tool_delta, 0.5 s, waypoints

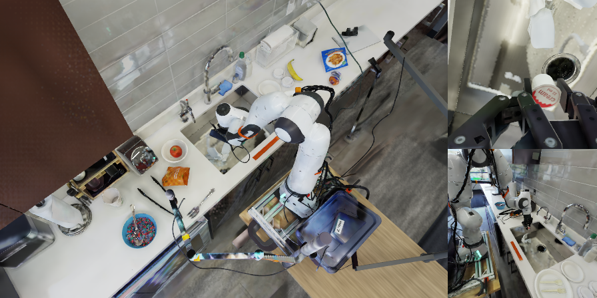R 42 1447 842, 12 98 18, -88 2 47, 34. Camera 1713, 0 89 46, 100 0 0

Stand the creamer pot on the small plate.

R332479541502500516467
